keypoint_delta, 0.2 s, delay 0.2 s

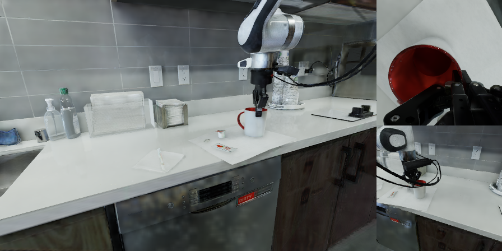R 267 164 694, 1 100 6, -11 6 -99, 6. Camera 270, -1 28 96, 100 4 0

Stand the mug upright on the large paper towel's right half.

R499503498503498525498501477
